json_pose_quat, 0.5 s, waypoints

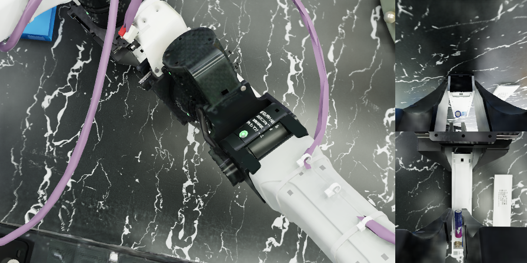R 297 63 61, 38 60 -70, 84 -54 0, 14. L 340 120 15, -7 -10 -99, 84 -54 0, 28. Camera 143 -9 767, 13 3 -99, 22 -98 0
{"right": {"position": [0.297, 0.063, 0.061], "rotation": [0.185, -0.808, -0.444, -0.340], "gripper": 0.014}, "left": {"position": [0.340, 0.120, 0.015], "rotation": [0.030, 0.875, 0.480, -0.055], "gripper": 0.028}}

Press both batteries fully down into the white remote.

{"right": {"position": [0.301, 0.068, 0.044], "rotation": [0.185, -0.808, -0.445, -0.339], "gripper": 0.005}, "left": {"position": [0.336, 0.128, -0.001], "rotation": [0.005, 0.875, 0.482, -0.055], "gripper": 0.018}}
